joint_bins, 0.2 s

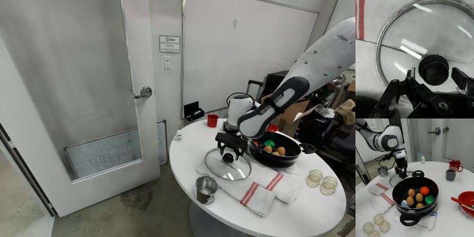R joints 14 66 -3 -85 3 151 82, 648 129 51, -2 -1 -100, 94 33 -2, 67. Camera 334 707 582, 72 -53 -45, -59 -81 1

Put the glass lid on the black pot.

128 128 128 128 128 128 128 188
